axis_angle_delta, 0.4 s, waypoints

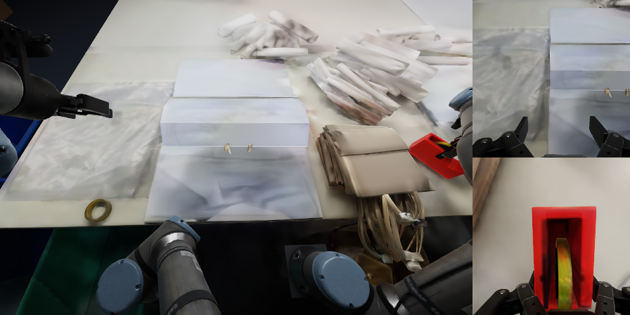R 428 -949 83, 0 0 -100, 60 -80 0, 68. L 375 331 423, 49 -2 -87, -2 -100 1, 87. Camera 74 -7 751, 47 -2 -88, -3 -100 1

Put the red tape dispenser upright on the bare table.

right position: 0.0 0.1 -1.7; gripper: 8.8
